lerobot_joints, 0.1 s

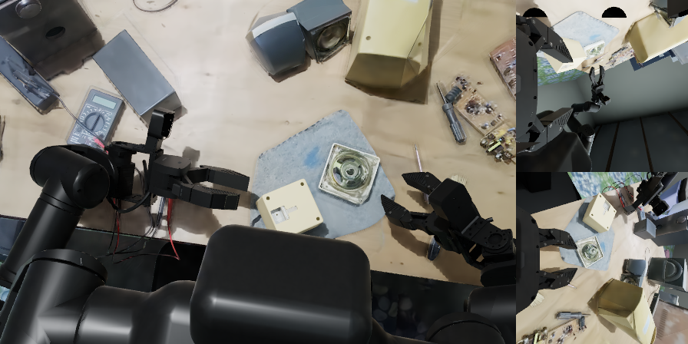R joints 48 -32 -19 -151 -1 47 50, 272 -221 74, 40 50 -77, 79 -62 1, 51. L joints 17 34 -2 -116 58 63 -62, 217 42 148, -9 -99 4, -41 8 91, 107. Camera 97 16 1103, 17 2 -99, 14 -99 0
{"right_j1.pos": 47.9, "right_j2.pos": -31.9, "right_j3.pos": -18.9, "right_j4.pos": -150.8, "right_j5.pos": -0.6, "right_j6.pos": 47.3, "right_j7.pos": 49.6, "right_grip.pos": 47, "left_j1.pos": 16.9, "left_j2.pos": 33.6, "left_j3.pos": -1.8, "left_j4.pos": -116.4, "left_j5.pos": 58.3, "left_j6.pos": 62.8, "left_j7.pos": -61.8, "left_grip.pos": 99}

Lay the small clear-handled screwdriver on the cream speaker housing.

{"right_j1.pos": 48.7, "right_j2.pos": -25.7, "right_j3.pos": -19.9, "right_j4.pos": -151.3, "right_j5.pos": -0.4, "right_j6.pos": 50.1, "right_j7.pos": 45.4, "right_grip.pos": 46, "left_j1.pos": 16.9, "left_j2.pos": 33.6, "left_j3.pos": -1.8, "left_j4.pos": -116.4, "left_j5.pos": 58.3, "left_j6.pos": 62.8, "left_j7.pos": -61.8, "left_grip.pos": 100}
